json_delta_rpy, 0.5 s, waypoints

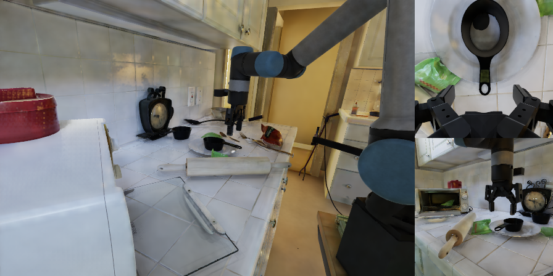R 355 375 103, -1 0 -100, 86 -50 0, 83. Camera -410 495 317, 95 -2 -31, 0 -100 6

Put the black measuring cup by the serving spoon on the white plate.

{"arm": {"position": {"x": -0.2, "y": -3.9, "z": 16.8}, "rotation": {"roll": 0.1, "pitch": -0.2, "yaw": 0.0}, "grip": 1.00}}
